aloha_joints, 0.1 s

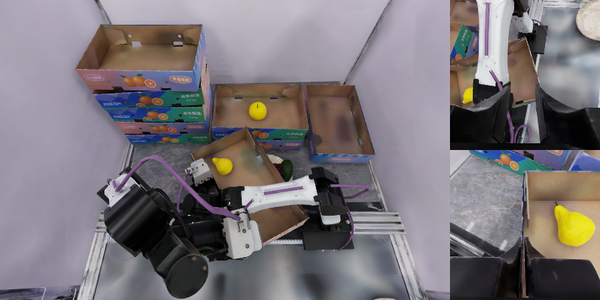R joints 91 110 90 -28 59 39, 121 159 205, 84 37 -39, 43 -90 6, 3. L joints -132 91 136 -91 -48 -26, -93 29 453, 23 -85 -47, -97 -18 -16, 36. Camera -180 47 955, 49 3 -87, -1 -100 -5
[-2.303, 1.584, 2.371, -1.583, -0.837, -0.457, 0.43, 1.586, 1.913, 1.567, -0.494, 1.025, 0.686, 0.04]

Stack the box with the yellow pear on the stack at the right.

[-2.251, 1.568, 2.476, -1.591, -0.834, -0.395, 0.42, 1.623, 1.839, 1.494, -0.354, 0.945, 0.563, 0.00]
